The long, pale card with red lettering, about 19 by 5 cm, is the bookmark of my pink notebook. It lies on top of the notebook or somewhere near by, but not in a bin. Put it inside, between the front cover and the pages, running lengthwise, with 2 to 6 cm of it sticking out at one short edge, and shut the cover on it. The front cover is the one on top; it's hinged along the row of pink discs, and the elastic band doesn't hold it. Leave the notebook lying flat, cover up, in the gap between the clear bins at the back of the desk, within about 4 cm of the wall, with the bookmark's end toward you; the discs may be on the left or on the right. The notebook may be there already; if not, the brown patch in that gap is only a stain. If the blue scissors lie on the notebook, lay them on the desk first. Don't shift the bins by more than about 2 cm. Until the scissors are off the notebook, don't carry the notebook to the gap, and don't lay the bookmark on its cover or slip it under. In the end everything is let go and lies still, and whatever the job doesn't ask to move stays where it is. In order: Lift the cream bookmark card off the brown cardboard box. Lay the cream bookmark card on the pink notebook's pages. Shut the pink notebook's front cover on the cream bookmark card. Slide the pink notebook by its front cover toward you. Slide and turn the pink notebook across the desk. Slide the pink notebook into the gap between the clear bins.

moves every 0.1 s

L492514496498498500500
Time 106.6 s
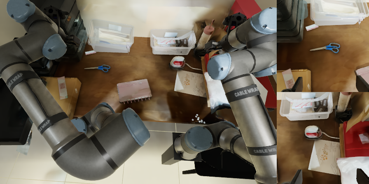C560 R597636389502587549600501494088 L415638398503589545600500494088

L484527492495496499500
L471550486491492499500
L460568480488489498500
L452583476485486497500
L447592474483485497500
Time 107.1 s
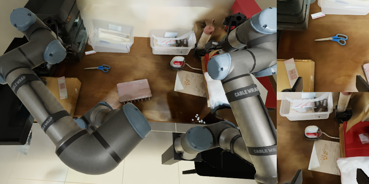C560 R597636389502587549600501494088 L406653394501593537600498502088

L445596472483484497500
L444598471482484497500
L443598470482484497500
L443599470482484497500
L444598470482484497500
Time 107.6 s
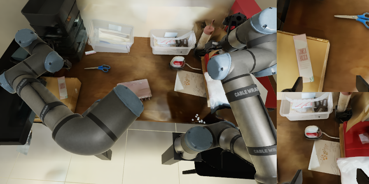C560 R597636389502587549600501494088 L388682387498598519598498519088

L444598470482484497500
L451586474484486497500
L458575477487488497500
L471553483491491498500
L482534489494494499500
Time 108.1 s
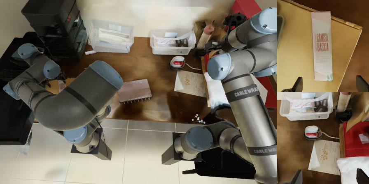C560 R597636389502587549600501494088 L374707380499600504595499533088

L491519494497497499500
L496509497
L498505498
L499502499
hold
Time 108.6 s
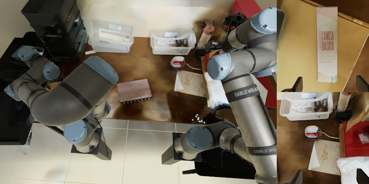C560 R597636389502587549600501494088 L373710379500600502594500535088

hold
hold
hold
L503510494500500500471
L505521489500500500471
L508536481500500501471
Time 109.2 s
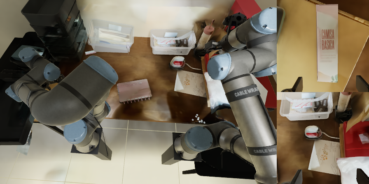C560 R597636389502587549600501494088 L373712378500600502594499535083

L511547476
L509547479500499501480
L508544483
L505532489
L503520494
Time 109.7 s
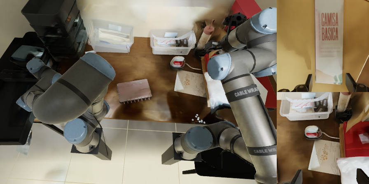C560 R597636389502587549600501494088 L375725372499600502594500535059

L502511497
L501505499
L500502499
hold
hold
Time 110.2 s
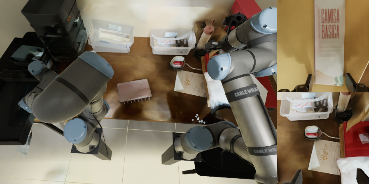C560 R597636389502587549600501494088 L375727372499600502594500535059

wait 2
L500501500
L500502500
L501503500
L501504500
L501504500500500499500
L501504501
L500504501
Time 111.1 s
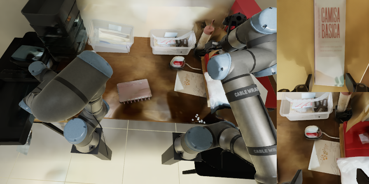C560 R597636389502587549600501494088 L376728371499600502594500535059

L500504501
L500504501
L500503500
hold
hold
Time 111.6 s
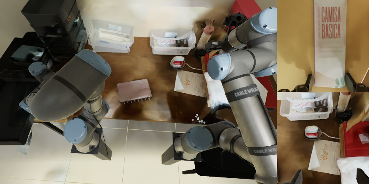C560 R597636389502587549600501494088 L375729371500600502594500535059

hold
hold
L501500501500500499491
L501500501500501499491
L500500500500501499491
L500499500
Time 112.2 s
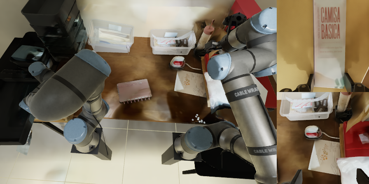C560 R597636389502587549600501494088 L375729372500600502594499535053

hold
L501498499
L501498499
L501498499
L500498500
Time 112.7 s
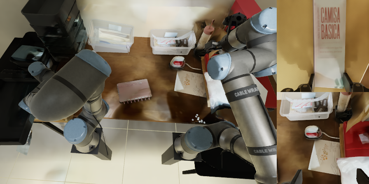C560 R597636389502587549600501494088 L376729371501600502594498535051

L499498500
hold
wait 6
R489511501498505501500 L502487500500502500500
R477522503496510501500 L503474500500504500500
R459540505492518502500 L511473502500517501500
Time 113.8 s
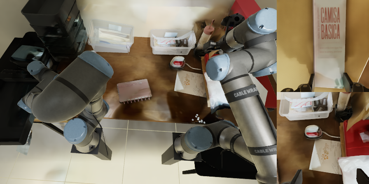C560 R595638389503588548599502490088 L376726371501600502594499533051

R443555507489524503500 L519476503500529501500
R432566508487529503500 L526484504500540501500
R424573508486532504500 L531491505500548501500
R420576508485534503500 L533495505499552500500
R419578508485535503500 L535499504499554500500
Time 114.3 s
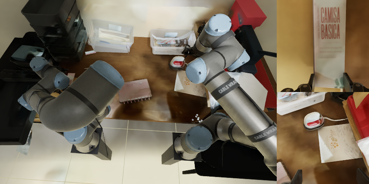C560 R575657393511594533592503461088 L383721373500600502600500493051

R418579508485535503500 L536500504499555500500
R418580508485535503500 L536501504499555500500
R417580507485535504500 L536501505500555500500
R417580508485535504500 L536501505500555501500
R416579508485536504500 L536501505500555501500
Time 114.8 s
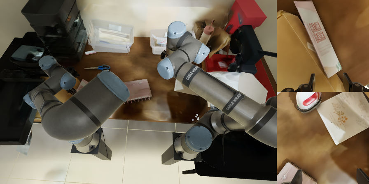C560 R551681396515598513572498431088 L393721374500600501580500440050

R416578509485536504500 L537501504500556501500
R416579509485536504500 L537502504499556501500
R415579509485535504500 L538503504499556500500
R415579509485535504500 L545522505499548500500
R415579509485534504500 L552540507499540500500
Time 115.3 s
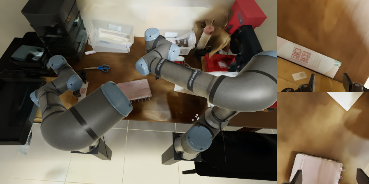C560 R526705400511599492543488410088 L405722375500600500536500407050

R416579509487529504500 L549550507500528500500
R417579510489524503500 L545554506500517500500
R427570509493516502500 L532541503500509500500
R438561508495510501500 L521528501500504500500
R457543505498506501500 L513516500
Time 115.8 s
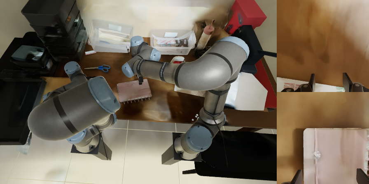C560 R503726403505598480522480405088 L416735377500600500518500402050

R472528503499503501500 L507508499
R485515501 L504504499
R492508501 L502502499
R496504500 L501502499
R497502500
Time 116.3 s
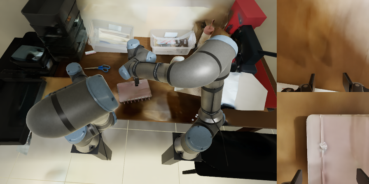C560 R498732404504598480520479404088 L417737376500600500517500402050

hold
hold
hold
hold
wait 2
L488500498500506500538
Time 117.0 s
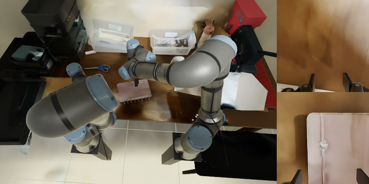C560 R497732404504598480520479404088 L417737376500600500517500401050

L477500496501511500538
L465501494502517500538
L456502492502521500538
L459509493502519500528
L464516493502517500512
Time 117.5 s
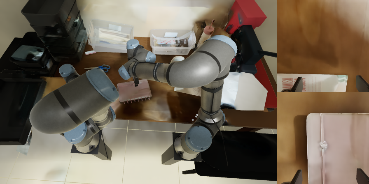C560 R497732404504598480520479404088 L407737375500600502501502400088

L476523495501512500500
L485527497501507500500
L493522498501504500500
L497515499
L499509500
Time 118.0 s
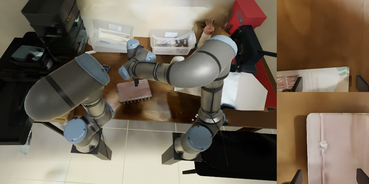C560 R497732404504598480520479404088 L403744374500600503493503400088

L500505500
L500502500
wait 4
L500501501
L500502501
L500503501
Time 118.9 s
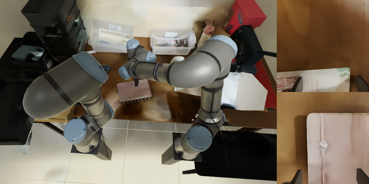C560 R497732404504598480520479404088 L402745374500600503493503400088

L500503501
L500504501
L500504501
L500504501
L500503501
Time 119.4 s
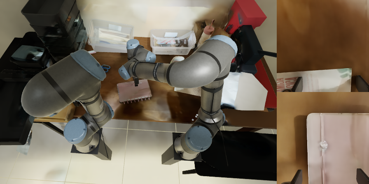C560 R497732404504598480520479404088 L402746374500600503493503400088

L500502500
hold
hold
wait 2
L500500506
L500500511
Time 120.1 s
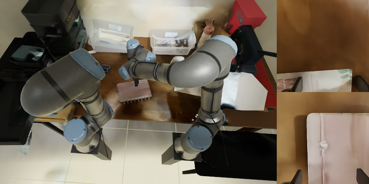C560 R497732404504598480520479404088 L402746375500600503493503400088

L500500512
L500500500
L500500500
hold
L500500498
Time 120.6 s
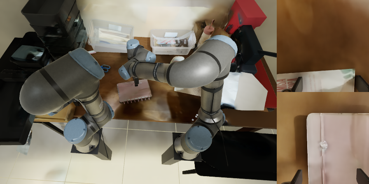C560 R497732404504598480520479404088 L402746375500600503493503400088

hold
hold
hold
L500490496499500500460
L499481493498500500460
L497477483493500500460
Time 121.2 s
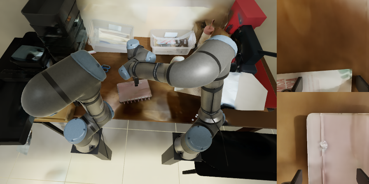C560 R497732404504598480520479404088 L403745374500600502493502400083

L495477474489500501490
L494483465489500501460
L493489460491500501460
L494497465494500501460
L496505471497500500460
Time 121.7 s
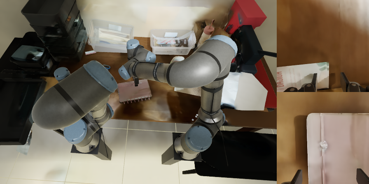C560 R497732404504598480520479404088 L401740365499600493493493401036

L497506481498500500460
L498505489499500500473
L499503494500500500488
L499501497500500500495
hold
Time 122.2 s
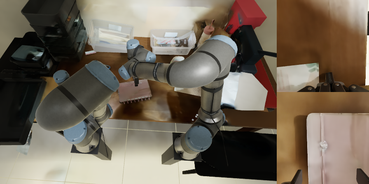C560 R497732404504598480520479404088 L400742361499600492493492401002

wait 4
L500501501
L500502501
L500503502
L500503502
L500503502
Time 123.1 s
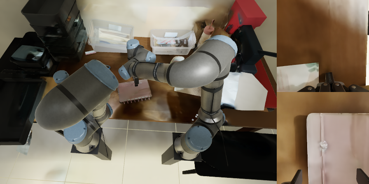C560 R497732404504598480520479404088 L400742361499600492493492401002

L500503502
L500502501
hold
hold
hold
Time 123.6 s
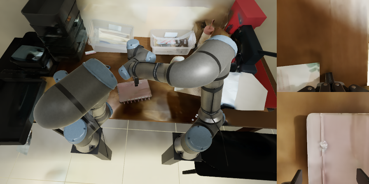C560 R497732404504598480520479404088 L400743362499600492493492401002

hold
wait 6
L500500500500500500540
L500500500500500500540
L500500500500500500540
L500500500500500500540
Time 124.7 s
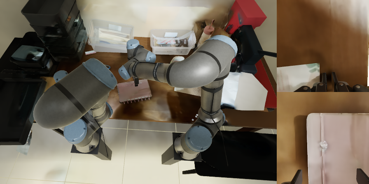C560 R497732404504598480520479404088 L400743362499600492493492401020

L500500500500500500533
L500500500500500500518
hold
hold
hold
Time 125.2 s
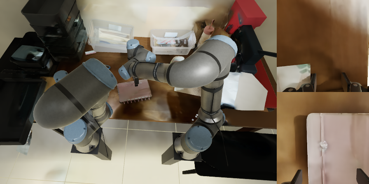C560 R497732404504598480520479404088 L400743362499600492493492401046

hold
hold
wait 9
L500497504500500500460
L500494508499501500460
L500494510499501500460
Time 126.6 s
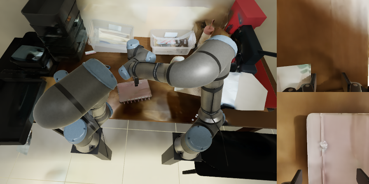C560 R497732404504598480520479404088 L400743362499600492492492401041

L500495510
L500497508499501500467
L500498507499500500483
L499499506
L499500505
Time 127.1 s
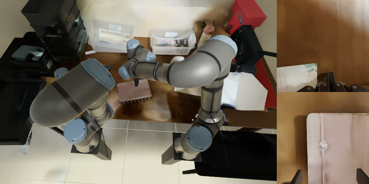C560 R497732404504598480520479404088 L400742365499600491492491401004

L499500505499500501500
L499500505
L499500505
L499500505
L499501504
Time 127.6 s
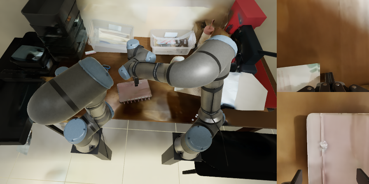C560 R497732404504598480520479404088 L401742366499599490492490401003

L499501503
L499502502
L499503502
L499503501
L499502501
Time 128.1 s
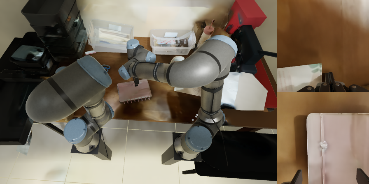C560 R497732404504598480520479404088 L400743367499599490492490401003

hold
hold
hold
hold
L499501500499501500497
hold
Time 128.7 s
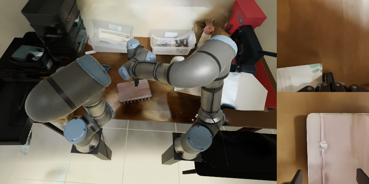C560 R497732404504598480520479404088 L400743367499599490492490401003

hold
hold
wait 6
L501499499
hold
hold
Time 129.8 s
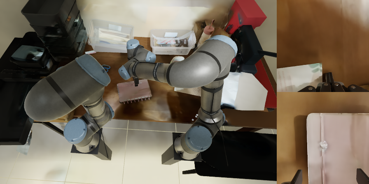C560 R497732404504598480520479404088 L400743367499599489491489401001

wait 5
L500501500
hold
hold
hold
hold
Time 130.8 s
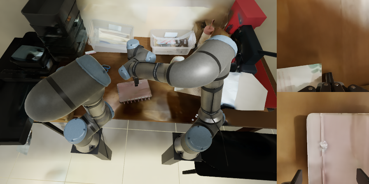C560 R497732404504598480520479404088 L400743367499599489491489401001

hold
L500500500500500500540
L500500500500500500540
L500500500500500500540
L500500500500500500540
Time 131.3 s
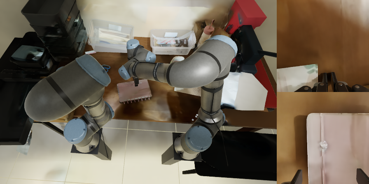C560 R497732404504598480520479404088 L400743367499599489491489401019

L500500500500500500540
L500500500500500500530
L500500500500500500516
L500500500500500500516
L500500500500500500510
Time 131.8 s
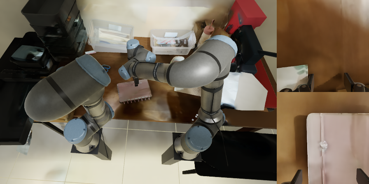C560 R497732404504598480520479404088 L400743367499599489491489401055

hold
hold
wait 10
L500485501501501500500
L501470502502502500500
L501450506503504500532
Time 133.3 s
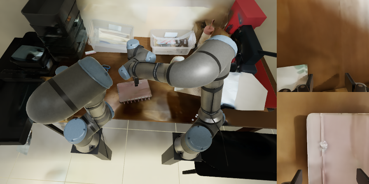C560 R497732404504598480520479404088 L401740367499599490490490401057

L501435509504507499532
L501443524504521499532
L501455538504534498532
L500471551503546498522
L500483560503554498506
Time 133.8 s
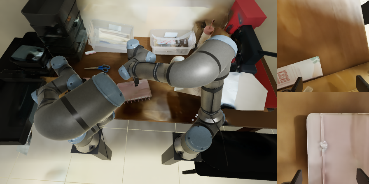C560 R497732404504598480520479404088 L401726375498600494466494406088

L499491565502558498500
L499495568503560498500
L499498570503562498500
L499499570503562498500
L499499570502562498500
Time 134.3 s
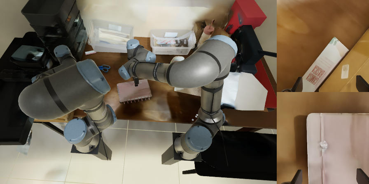C560 R497732404504598480520479404088 L401724395498600497417497444088

L499499570502562498500
L499499562502554498500
L499499553502547498500
L499499537501533499500
L500499524501521499500
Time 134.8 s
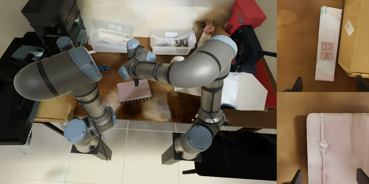C560 R497732404504598480520479404088 L401724411500600500400500493088

L500500514501511500500
L500500507500506500500
L500500504
L500499502
hold
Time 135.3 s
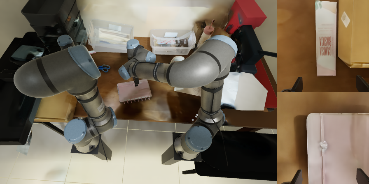C560 R497732404504598480520479404088 L402724414500600500400500501088

hold
hold
hold
L500509505500499500470
L500519511500499500470
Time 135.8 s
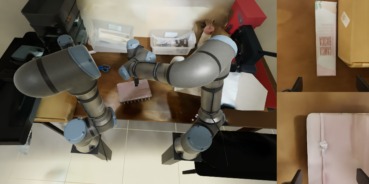C560 R497732404504598480520479404088 L402724414500600500400500501088

L500531514501499500470
L500540514
L500544511501500500480
L501546506
L501541503
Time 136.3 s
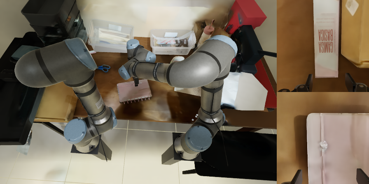C560 R497732404504598480520479404088 L401735418499600501400499501058

L501536501
L501525500
L501516500
L501509500
L501505500
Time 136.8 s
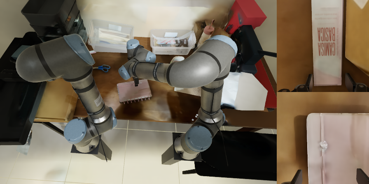C560 R497732404504598480520479404088 L402742418499600501400499501058

L501503499
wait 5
L499500500
L499501501
L499502501
L499503501500499500500
L499504501
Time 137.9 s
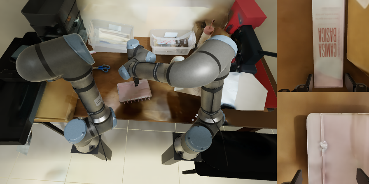C560 R497732404504598480520479404088 L402743418500600501400500501058

L500504500
L500503500
L500502500
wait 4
L500501500
hold
hold
hold
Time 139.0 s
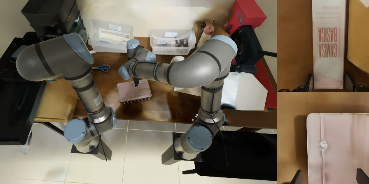C560 R497732404504598480520479404088 L402744418500600501400500500058

hold
L500500500500501500491
L500500500500501500491
L500500500500501500491
hold
hold
